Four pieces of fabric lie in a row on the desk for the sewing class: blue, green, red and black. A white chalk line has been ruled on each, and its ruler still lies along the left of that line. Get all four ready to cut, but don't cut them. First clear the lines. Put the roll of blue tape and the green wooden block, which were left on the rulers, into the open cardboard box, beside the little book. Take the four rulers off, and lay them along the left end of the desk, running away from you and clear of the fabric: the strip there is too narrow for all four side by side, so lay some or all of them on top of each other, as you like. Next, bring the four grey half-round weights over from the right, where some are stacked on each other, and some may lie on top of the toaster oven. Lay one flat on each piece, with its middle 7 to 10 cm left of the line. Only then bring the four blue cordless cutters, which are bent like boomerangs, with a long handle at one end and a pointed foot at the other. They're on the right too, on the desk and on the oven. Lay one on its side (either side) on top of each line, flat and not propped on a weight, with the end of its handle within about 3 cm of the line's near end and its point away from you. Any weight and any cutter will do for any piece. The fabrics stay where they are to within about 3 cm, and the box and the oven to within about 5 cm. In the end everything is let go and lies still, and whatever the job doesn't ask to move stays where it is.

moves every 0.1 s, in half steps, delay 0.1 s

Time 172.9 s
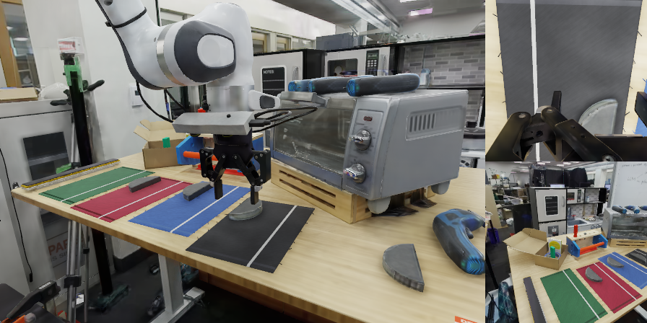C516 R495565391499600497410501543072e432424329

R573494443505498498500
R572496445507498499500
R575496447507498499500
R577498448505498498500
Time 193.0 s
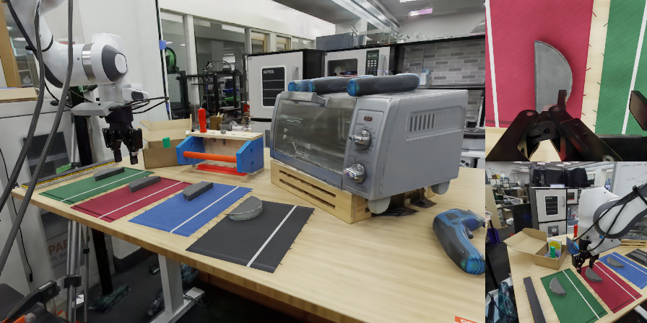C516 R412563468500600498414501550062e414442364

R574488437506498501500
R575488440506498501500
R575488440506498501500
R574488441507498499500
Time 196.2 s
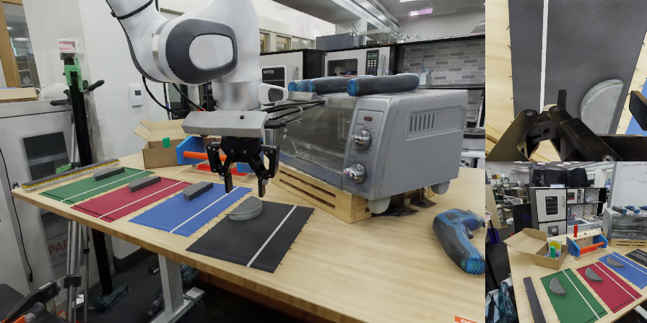C516 R499562393502599512407497537062e431423326

R597490456511498492500
R601492458509498491500
R605492458509498491500
R611494461507498490500
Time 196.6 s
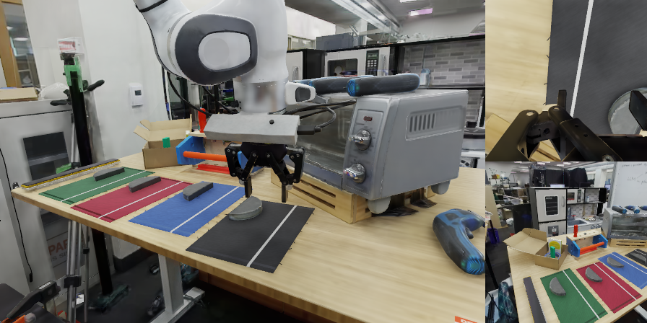C516 R509561384502599517406496535062e433423324

R616496464507498490500
R618498465507498490500
R620498466507498490500
R621500467506498492500
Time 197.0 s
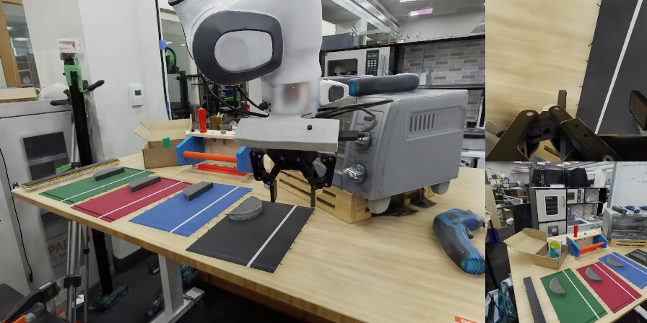C516 R521560377505598521406497533062e436424325

R622500469505498494500
R623498472505496494500
R625498477505496496500
R626498480505496496500
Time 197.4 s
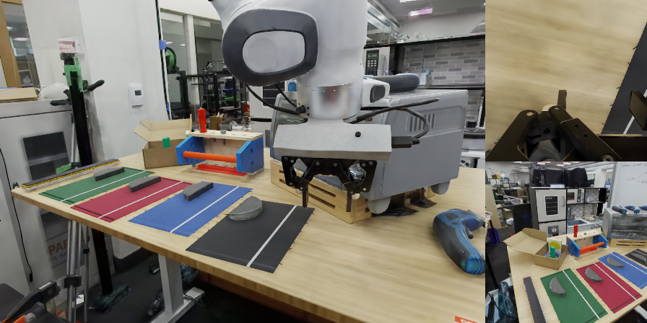C516 R534560371507597525405498532062e442426327

R626500485505498496500
R628502488507498495500
R629502491506498497500
R630502494506496497500
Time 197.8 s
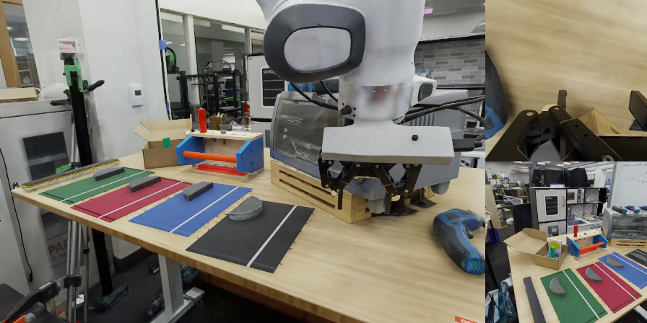C516 R548560367508596528405499531062e449430330

R632504499505496496500
R631504503505496496500
R602506508505498496500
R595506509505498496500
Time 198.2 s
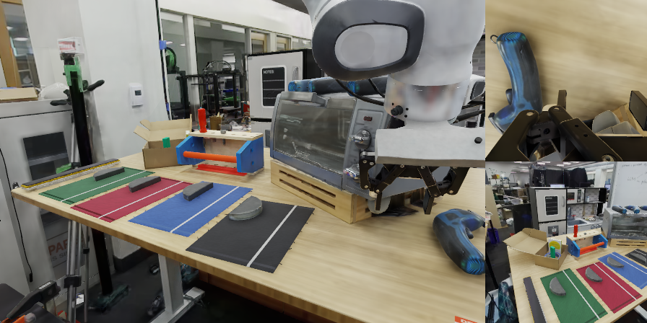C516 R562560365509595531405499530062e457435332

R588506508
R587502507
R573502507504498497500
R569502507
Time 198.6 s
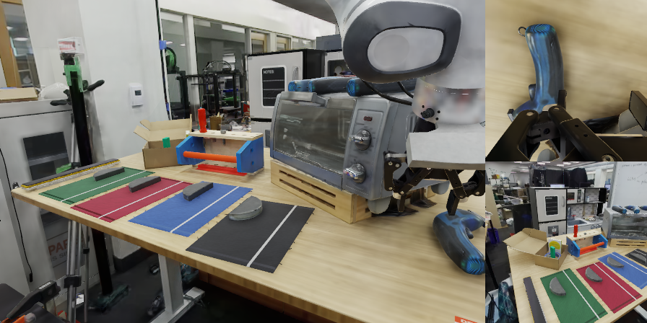C516 R570560364509594532404499529062e462439334

R562504507
R560504507
R555504506504498497500
R553504507
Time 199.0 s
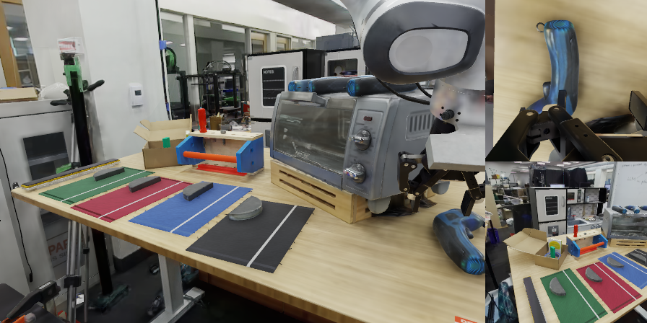C516 R576561364509594533404499529062e466443334

R551504506
R548502507
R548502507
R541502508
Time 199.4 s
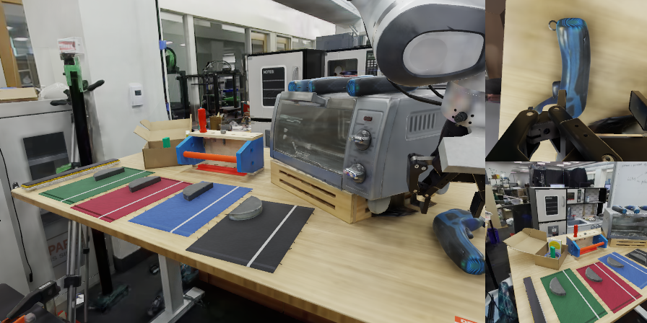C516 R579562364509594533404499529062e468445334

R535500507
R529500509
R528498508
R527498509
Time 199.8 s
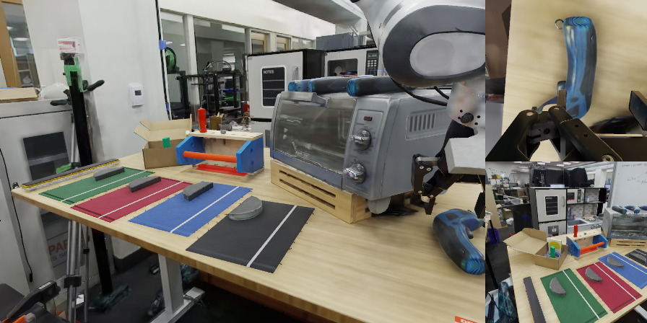C516 R580562364509594533404499529062e469446335

R526498507
R524500506
R516502504
R510502503
